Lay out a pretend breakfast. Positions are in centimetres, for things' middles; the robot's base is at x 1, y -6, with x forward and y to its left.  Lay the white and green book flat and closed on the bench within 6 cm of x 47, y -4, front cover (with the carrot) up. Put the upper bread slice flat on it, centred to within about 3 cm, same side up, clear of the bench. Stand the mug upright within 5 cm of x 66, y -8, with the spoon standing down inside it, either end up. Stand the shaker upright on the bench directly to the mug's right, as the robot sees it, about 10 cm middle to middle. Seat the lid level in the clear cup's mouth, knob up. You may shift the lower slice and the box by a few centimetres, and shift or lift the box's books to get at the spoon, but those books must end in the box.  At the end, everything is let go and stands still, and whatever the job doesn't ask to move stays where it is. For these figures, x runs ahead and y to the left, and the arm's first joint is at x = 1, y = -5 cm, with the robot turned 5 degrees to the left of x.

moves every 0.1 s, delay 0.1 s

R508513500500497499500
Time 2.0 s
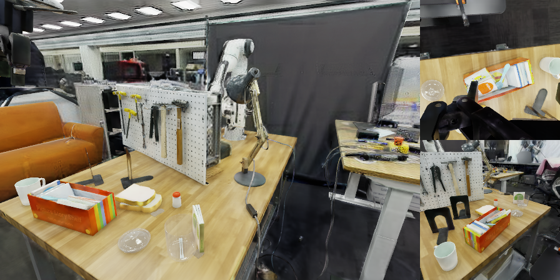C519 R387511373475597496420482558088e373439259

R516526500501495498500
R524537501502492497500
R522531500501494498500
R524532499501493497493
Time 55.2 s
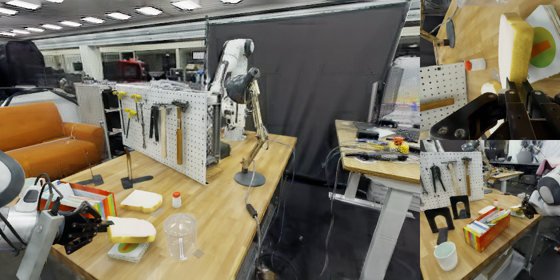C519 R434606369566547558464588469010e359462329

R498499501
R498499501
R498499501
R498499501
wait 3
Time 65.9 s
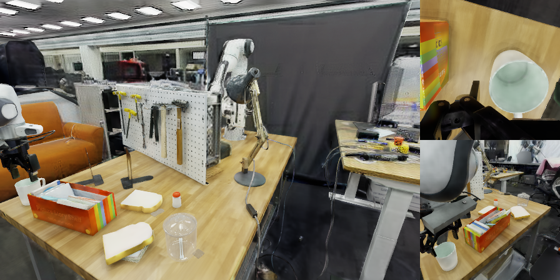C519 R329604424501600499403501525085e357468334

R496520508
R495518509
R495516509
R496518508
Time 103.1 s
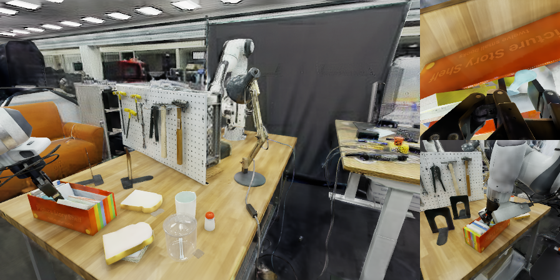C519 R378604399525594524428502569031e364453320

R502513506
R501511506
R500508505
R500506504
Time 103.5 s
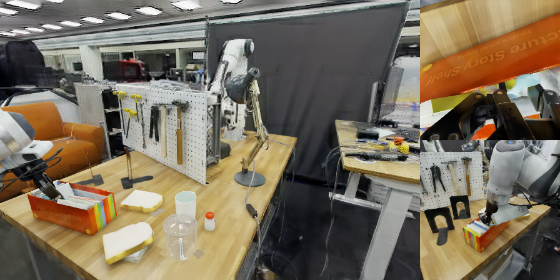C519 R379606399525594524428502569031e363455322

R500505504
R499505503
R499505503
R500504503
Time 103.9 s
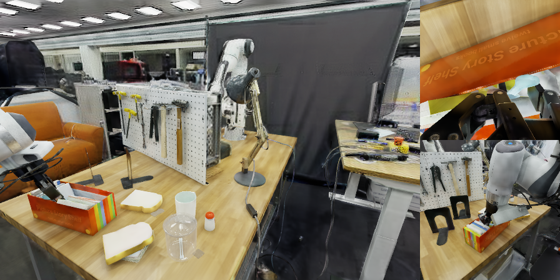C519 R379607400524594525428501569031e363455322

R500503502
R499502501
R498501500
R497500500
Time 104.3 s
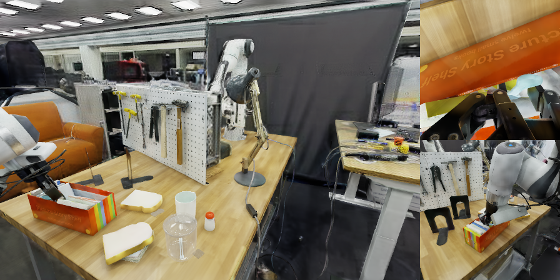C519 R379608400523594525428500569031e363456323

R498500500
hold
hold
hold
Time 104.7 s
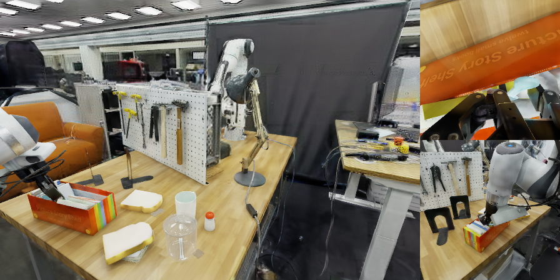C519 R378608400523594525427499569031e363456324

hold
R500499499500501499469
R500499499500501499469
R500499499500501499472
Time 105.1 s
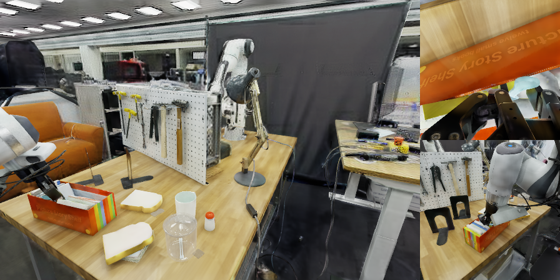C519 R379608400523594525427499569018e363456324

R500499499500501499482
R500499499500500499487
R500499499500500499487
R500499499500500499487
hold
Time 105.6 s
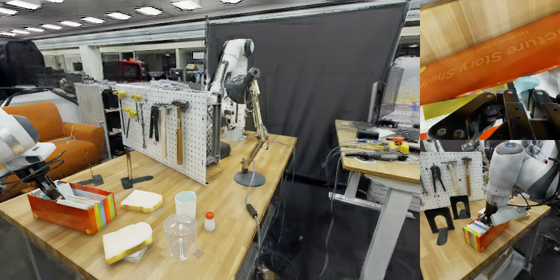C519 R378608400523594525428499569013e363456323

hold
hold
R502500499
R500493498499493500490
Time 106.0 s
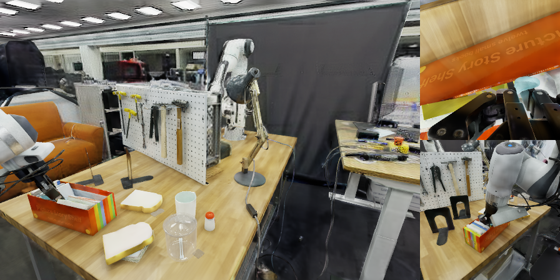C519 R378608400524594525428500569013e362456323

R498485496499486500490
R495469494499487501490
R494453492500491502490
R498438489499495503490
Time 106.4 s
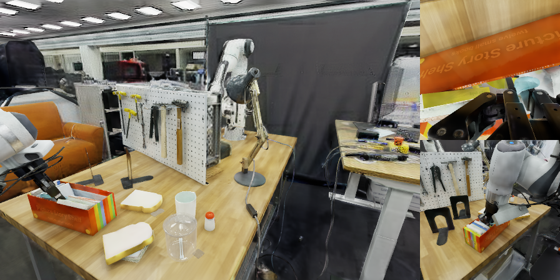C519 R377603401523593527422501563013e366453319

R500428486498497504490
R517429487495501508490
R533434487493503511490
R544453487492504512490
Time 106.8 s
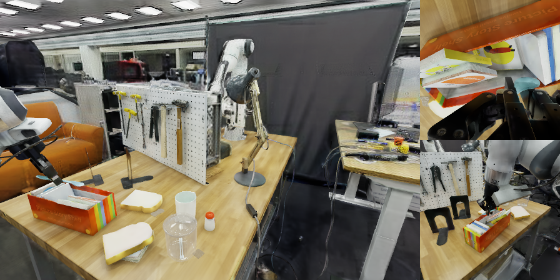C519 R381585401520595524424500565013e376444307

R547471488492503512490
R545485490492503511490
R530493493494501508490
R530496498495501507490
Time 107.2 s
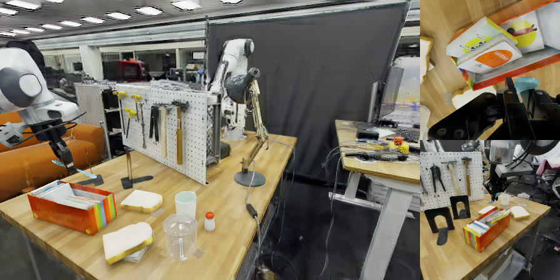C519 R396578398512598515428498570013e383441299

R534497502495502508490
R542497504495503509490
R537498506496502507490
R540500507496502506490
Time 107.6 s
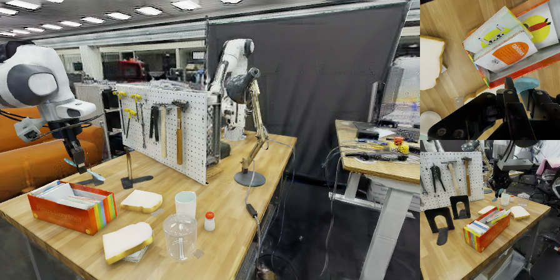C519 R406577397505599510432496573013e385441300

R540502507495502507490
R545503508494503508490
R538503509496502506490
R540503510496502506490
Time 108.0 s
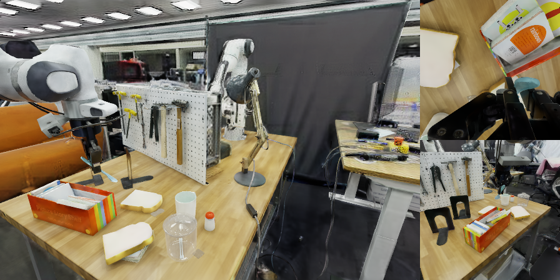C519 R417577396499600504436496577013e386442303

R541504509495503507490
R546504509495503509490
R539504510496502507490
R541505510496502507490
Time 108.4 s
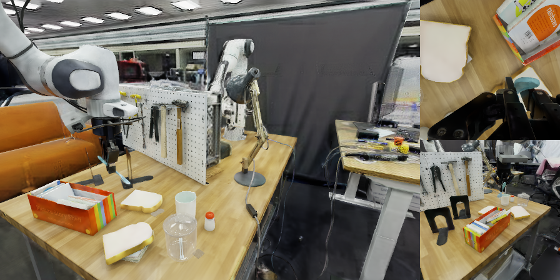C519 R429577396493600499440497580013e388445309

R542505511496503508490
R546505511495503509490
R539505511497502507490
R541506512497502508490
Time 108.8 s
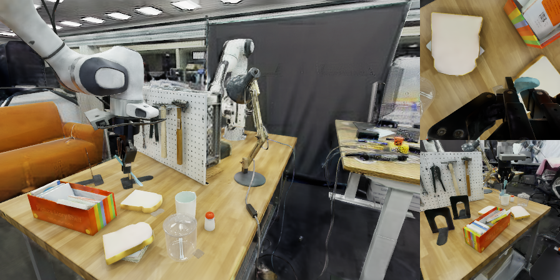C519 R441577396487599494444498583013e392449316

R541507512497503508490
R546506513496504510490
R539506512498502508490
R541507513498502508490
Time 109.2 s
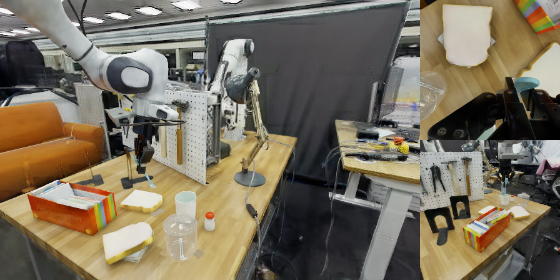C519 R452577396480597489449499586013e397454323

R542507513497503509490
R544507514497503509490
R539507514498502508490
R536508514499502508490
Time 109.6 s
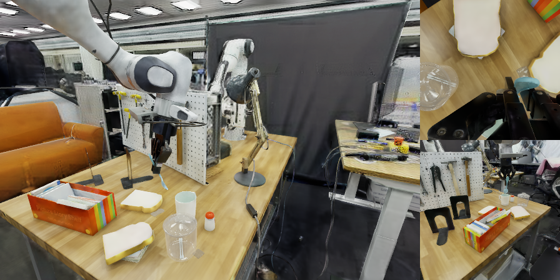C519 R463577396474595485453502589013e403461329

R530508515500501508490
R526508515501501507490
R523507515501500507490
R519507514502500506490
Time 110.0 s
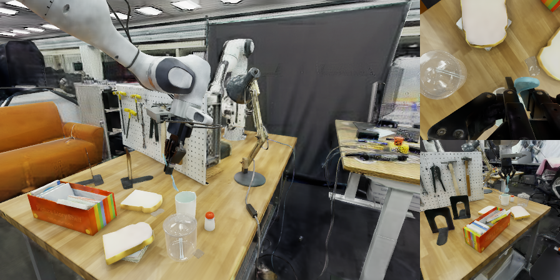C519 R472578397470593481456504590013e409469334

R516506514502500506490
R514506513503500506490
R513505513503500506490
R512505512503500505490
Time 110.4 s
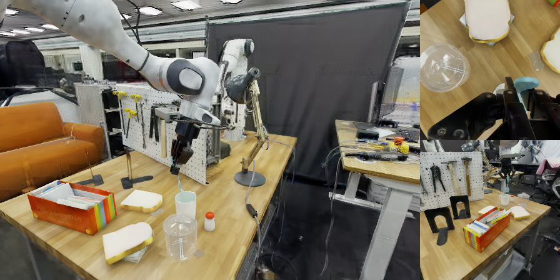C519 R475579397468592480457505590013e413473336

R512505512503500505490
R509505512504500505490
R506505512504500505490
R503505511505500504490
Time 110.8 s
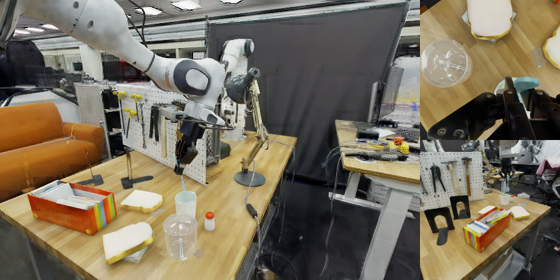C519 R478579397466592479457505590013e415476337

R502504511505500504490
R501504510505500504490
R501504510505500504490
R502504507504500503490
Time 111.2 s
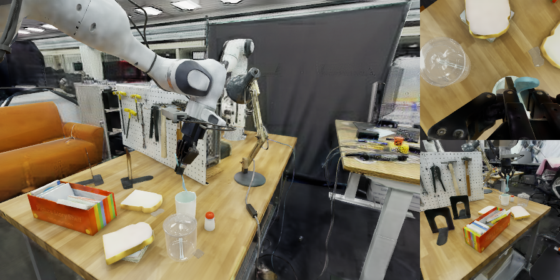C519 R478579399465592481458503591013e416477337

R502503504503499502490
R501501502
hold
R498499501
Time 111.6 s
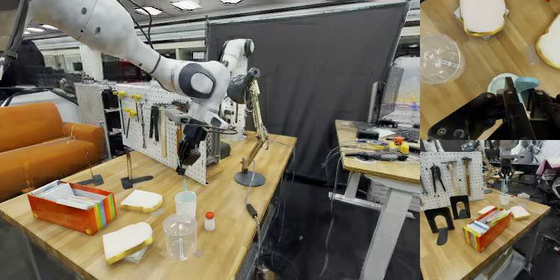C519 R479580400463591483457500590013e418478337

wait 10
R500500498
R501500498
R501500498
R501500498
R500500498
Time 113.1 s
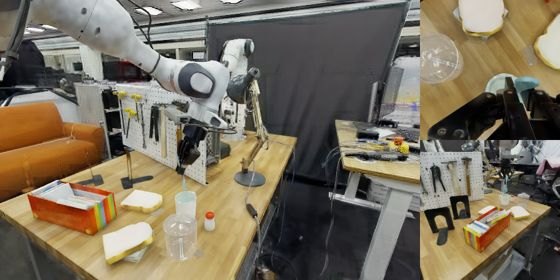C519 R478580400463592483457499590013e418478337

hold
hold
hold
hold
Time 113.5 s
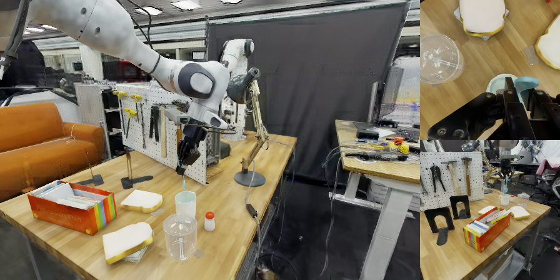C519 R478580400463591483457500590013e418479337

R502513500
R503527500
R504540501
R504547503
R503543506
R502538507
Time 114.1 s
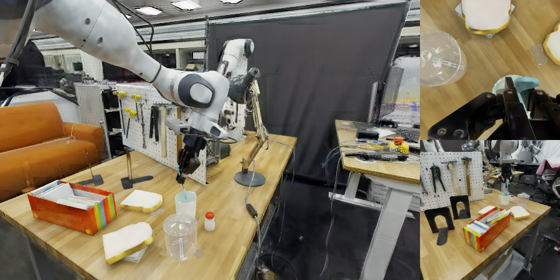C519 R478590398464591481457502590013e418481339

R502531508
R503526509
R503522509503500501490
R503520509503500501490
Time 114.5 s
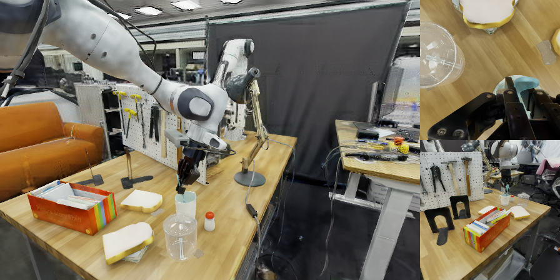C519 R478597398464591480457503590013e419485340

R503517510503500501490
R504516510503500501490
R504516510504501501490
R505516511504501501490
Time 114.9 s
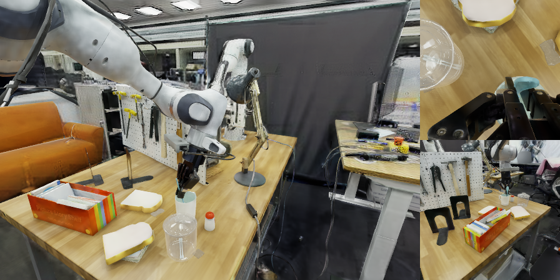C519 R478601397464591480457503590013e419487341

R505515511504500501490
R504513510504500501490
R504510510504500501490
R504508511503500501490
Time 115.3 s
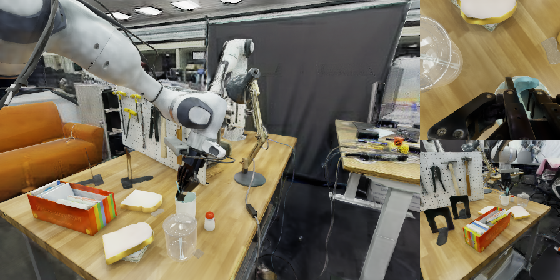C519 R478603397464591480457503590013e419487341

R504507510503500501490
R504506510503500501490
R504506510503501501490
R505506509503501501490
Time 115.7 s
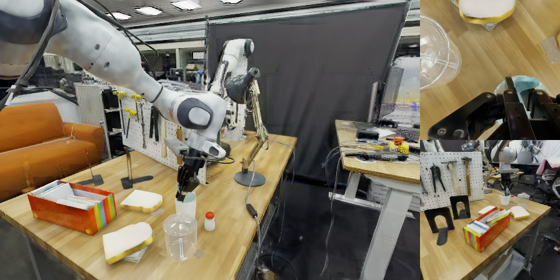C519 R478603398464591481457502590013e420488341

R504505507
R503503504
R501501502
hold
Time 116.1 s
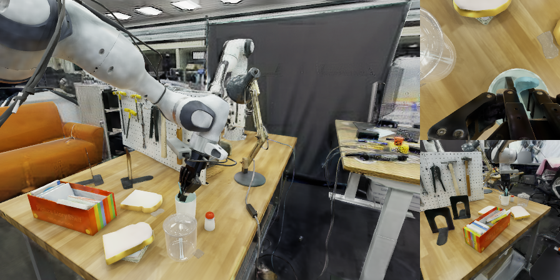C519 R479605400463591483458500591013e421490341

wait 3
R499499499
R499499499
R499499499
R499499499
R499499499
R499499499
R499499499
R499499499
R499499499
R499499499
R499499498
R499499498500500500514
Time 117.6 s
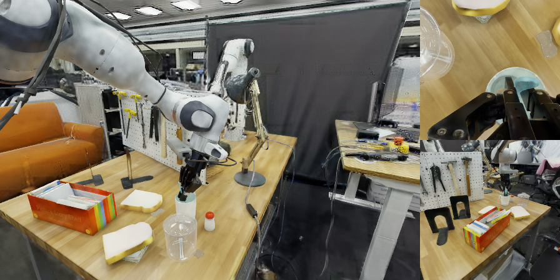C519 R479605400463591483457500591013e421490341

R499498498500500500514
R499498498500500500514
R499498498500500500506
R499497498
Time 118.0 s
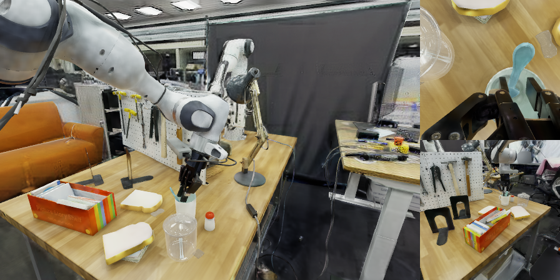C519 R479605401463592483457500591027e421490341

R499497498
R502484500
R506471501
R507453502499500500521
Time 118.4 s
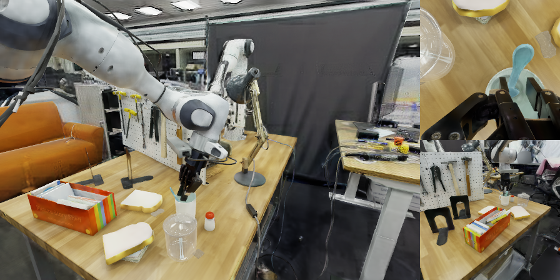C519 R479602401463592483458499591027e421488340

R507441502499500500521
R507431502499499500540
R506426501498499499540
R505447500498500498540
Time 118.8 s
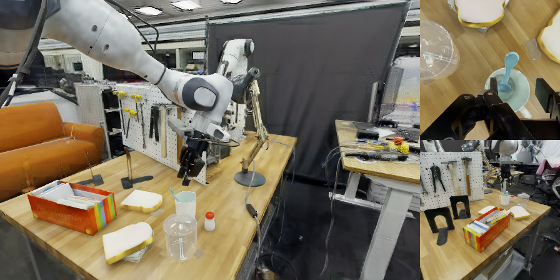C519 R480583401462591485457497590057e420482338

R504471499497500498531
R504492498496501498522
R504504498496501498513
R504506498496501498500
